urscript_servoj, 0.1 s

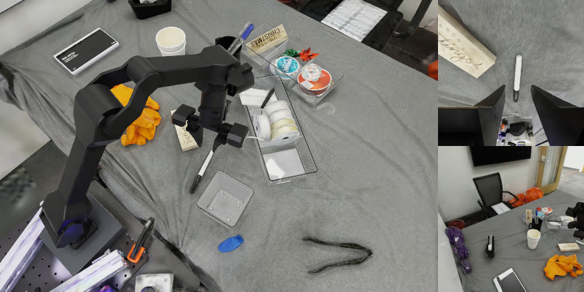R joints -10 131 101 -78 9 -25, 353 -90 68, -31 -10 -94, 29 -96 1, 35. Camera 115 -331 725, 35 29 -89, 64 -77 0
servoj([-0.1740, 2.2844, 1.7669, -1.3544, 0.1566, -0.4397])
rq_move(150)

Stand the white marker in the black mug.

servoj([-0.1834, 2.3025, 1.7811, -1.3741, 0.1662, -0.4437])
rq_move(147)
